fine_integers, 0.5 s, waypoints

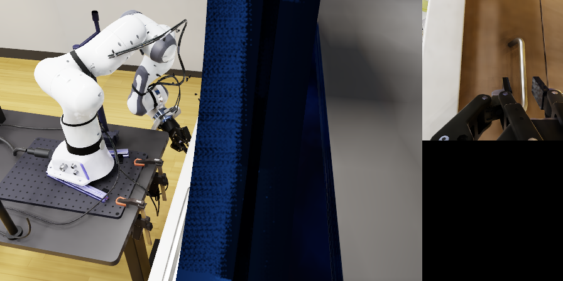R 270 316 83, 75 -55 -37, -46 -3 -89, 31. Camera 572 -828 1223, -13 73 -68, 98 18 0
27022,31610,8268,-13663,19098,-15117,3129

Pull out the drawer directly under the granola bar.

28116,30803,6680,-13594,19206,-14881,3145
